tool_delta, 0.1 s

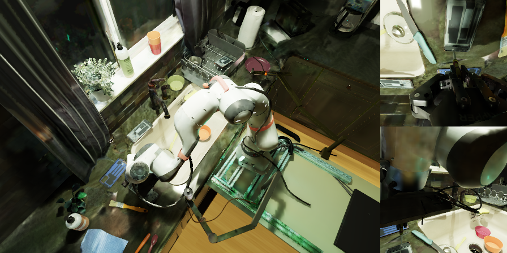R -300 1088 363, -33 91 25, -59 1 -80, 19. Camera 1182, 0 85 52, 100 0 0

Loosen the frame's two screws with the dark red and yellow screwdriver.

R502499503500500500481
